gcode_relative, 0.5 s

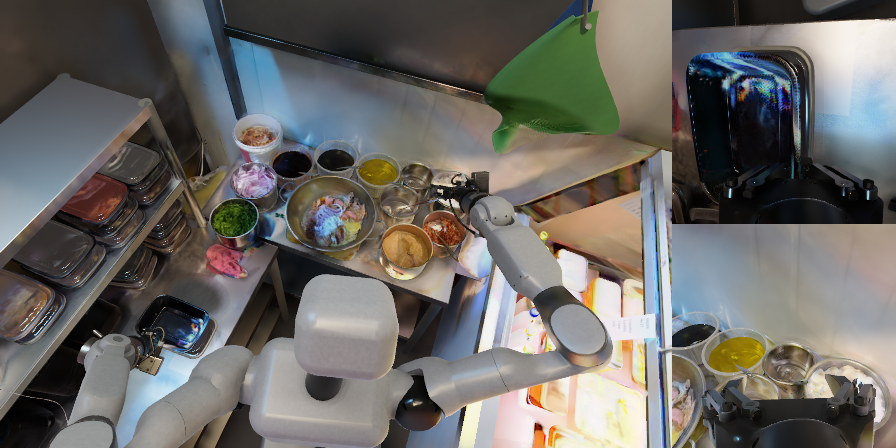R 658 -321 302, 78 22 -58, 27 -96 -1, 88. L 124 504 110, 38 11 -92, -90 27 -34, 7. Camera -158 -19 1276, 54 2 -84, 9 -100 3

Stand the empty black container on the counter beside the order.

T2 G91 G1 X-63.0 Y11.7 Z8.6 A0.0 B0.2 C0.0 S0.0
